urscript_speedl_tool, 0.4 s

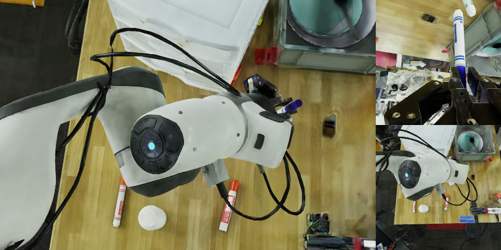R 177 685 196, 62 71 32, -37 -9 92, 13. Camera 955, 0 97 24, 100 0 0

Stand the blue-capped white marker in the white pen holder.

speedl(in_tool([0.117, -0.017, 0.120, 0.00, 0.00, 0.00]), a=5)
rq_move(254)
